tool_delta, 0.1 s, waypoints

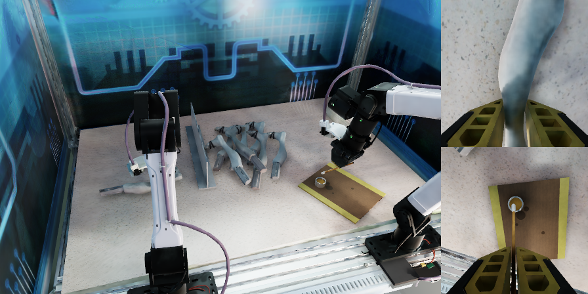R 347 625 752, -12 98 16, 80 0 60, 3. L -190 734 781, -22 97 -9, -41 -1 91, 19. Camera 751, 0 60 80, 100 -1 0

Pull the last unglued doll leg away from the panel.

R500500500501499500497 L500500498500499499512
